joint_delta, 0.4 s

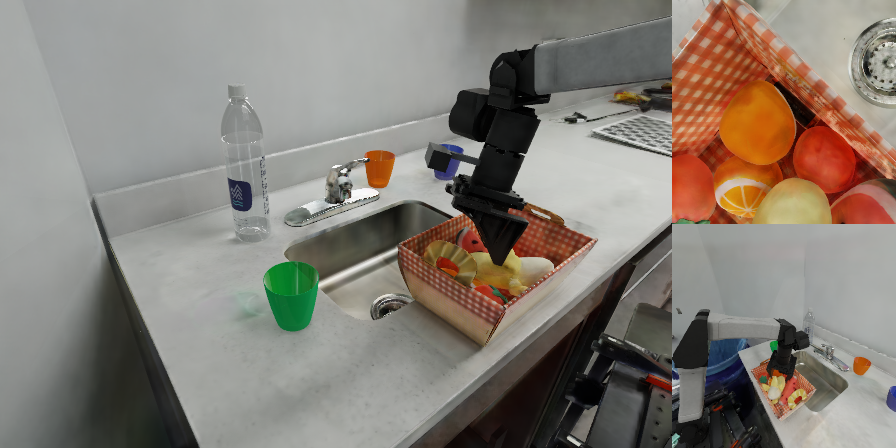R joints -6 112 95 -74 -17 -49, 337 -17 89, 2 29 -96, 68 -71 -20, 63. Camera 87 469 418, 69 -51 -50, -59 -81 1

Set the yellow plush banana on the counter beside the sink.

R505491450569501517499
